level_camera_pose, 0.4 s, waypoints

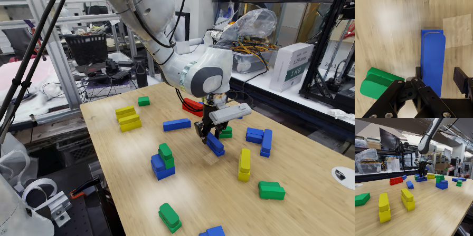R 109 470 546, -2 100 -1, -91 -2 -41, 52. Camera 508, -3 56 83, 100 5 0
R527617386498600499409498459052

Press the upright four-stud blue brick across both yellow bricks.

R529622387500600499409500459052
